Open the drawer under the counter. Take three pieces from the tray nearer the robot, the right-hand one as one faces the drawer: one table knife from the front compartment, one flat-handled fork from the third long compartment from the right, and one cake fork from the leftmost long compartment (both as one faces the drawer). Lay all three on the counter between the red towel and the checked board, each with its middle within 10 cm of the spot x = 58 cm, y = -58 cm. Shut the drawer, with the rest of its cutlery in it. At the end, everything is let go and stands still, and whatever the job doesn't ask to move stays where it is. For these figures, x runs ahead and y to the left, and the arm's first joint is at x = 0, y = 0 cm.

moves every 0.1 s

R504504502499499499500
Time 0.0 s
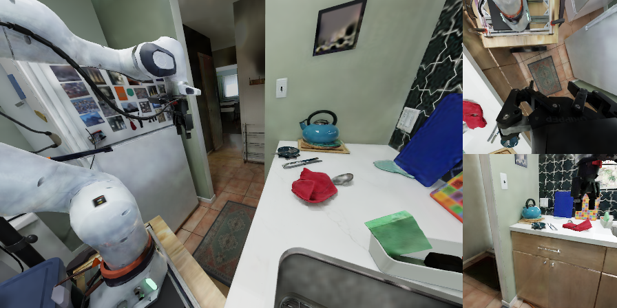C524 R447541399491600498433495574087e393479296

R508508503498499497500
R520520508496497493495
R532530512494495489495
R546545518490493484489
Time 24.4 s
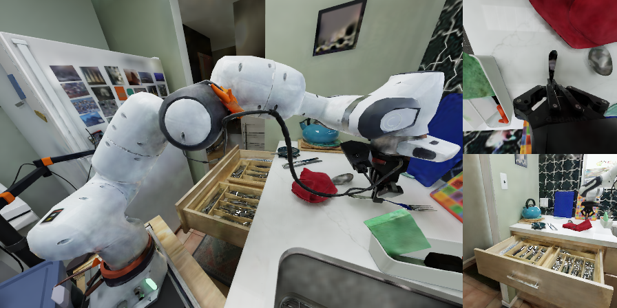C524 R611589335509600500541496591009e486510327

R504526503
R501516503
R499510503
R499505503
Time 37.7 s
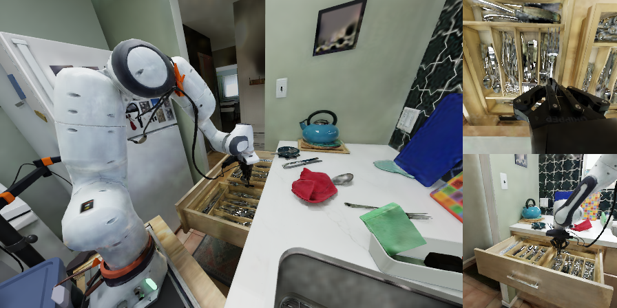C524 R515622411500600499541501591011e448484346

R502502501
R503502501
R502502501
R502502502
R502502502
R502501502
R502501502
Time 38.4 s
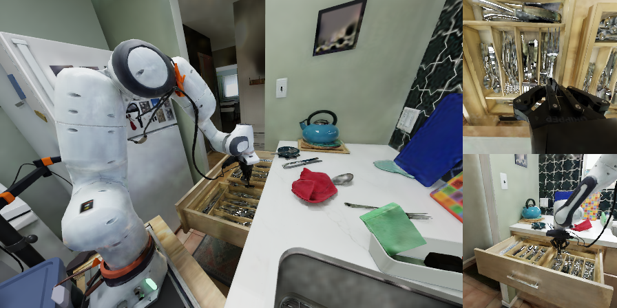C524 R515623410499600499541501591011e448484346

R502500503
R502500503
R502500502
R502500501
hold
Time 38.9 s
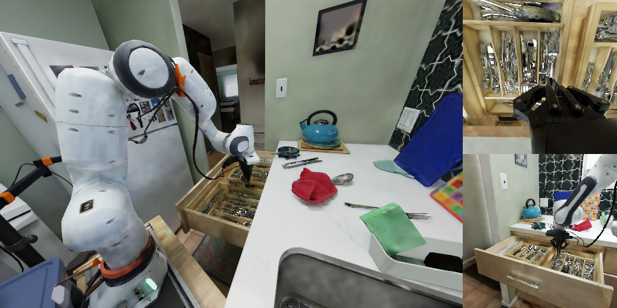C524 R516623411500600499541501591011e449484347

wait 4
R500494500
R500488500
R499469500
R498452498
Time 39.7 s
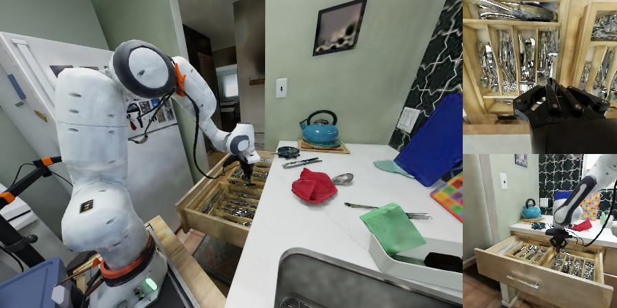C524 R517620412500600500541500591011e448484346

R498427494
R498408491
R503398483
R508396477499499500490
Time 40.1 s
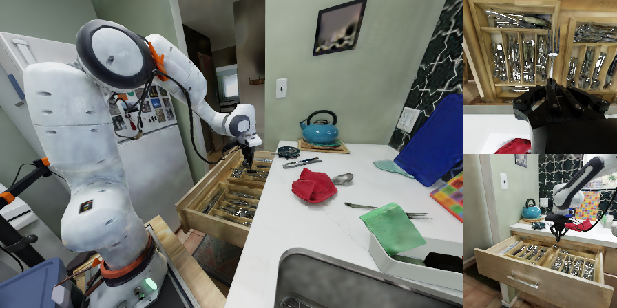C524 R520597412501600500541499591011e440479339

R520404465
R530414457
R544431447499500501490
R553445442
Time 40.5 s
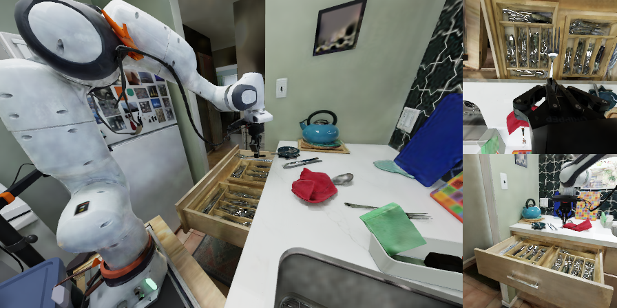C524 R531571400503600501540498592011e434475332

R560463438499500501490
R564475437
R568487438499500501490
R571495439
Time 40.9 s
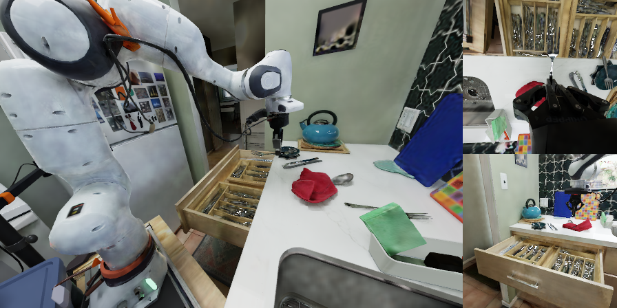C524 R550563381505600502540496592011e439476330

R572500440498500501490
R573501440
R574501441
R575500441
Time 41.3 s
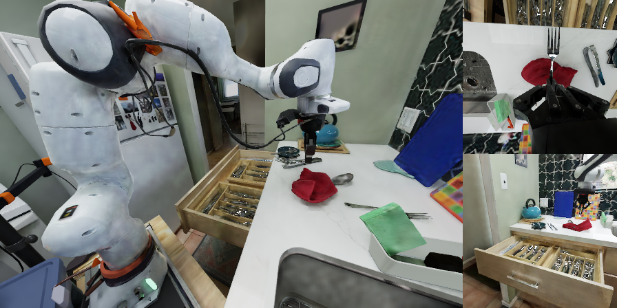C524 R572563361506600501540496592011e452481330

R576499440499500501490
R577498440
R578498440
R579498441
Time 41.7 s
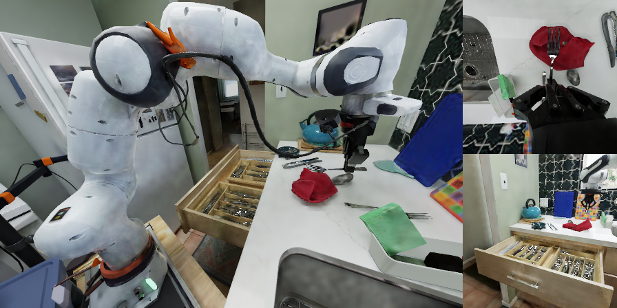C524 R591563344507600502540496591011e466490329

R576509445498499501490
R572518452
R558512468498499497490
R551514483498499494490
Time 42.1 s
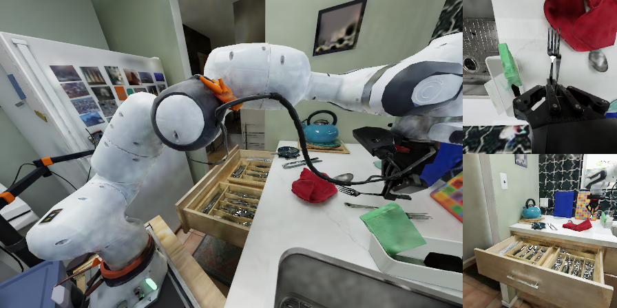C524 R609575325502600502541497591011e486511324

R541514493498498493490e527550494
R522530500498499497490
R512547500
R507544501
